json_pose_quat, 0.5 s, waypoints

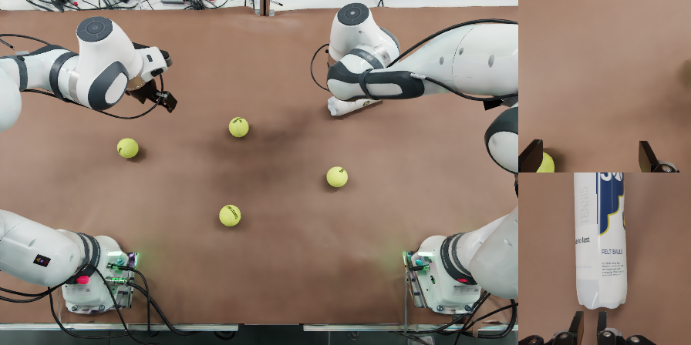R 523 -229 136, 7 -12 -99, -93 -37 -2, 14. L 431 332 199, 10 -4 -99, -33 -94 0, 85. Camera -72 20 1047, 32 1 -95, 0 -100 -1
{"right": {"position": [0.523, -0.229, 0.136], "rotation": [0.030, 0.826, -0.559, 0.065], "gripper": 0.014}, "left": {"position": [0.431, 0.332, 0.199], "rotation": [0.011, 0.985, -0.166, 0.051], "gripper": 0.085}}

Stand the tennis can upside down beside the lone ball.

{"right": {"position": [0.510, -0.212, 0.104], "rotation": [0.126, 0.806, -0.551, 0.177], "gripper": 0.085}, "left": {"position": [0.430, 0.332, 0.199], "rotation": [0.010, 0.985, -0.166, 0.050]}}
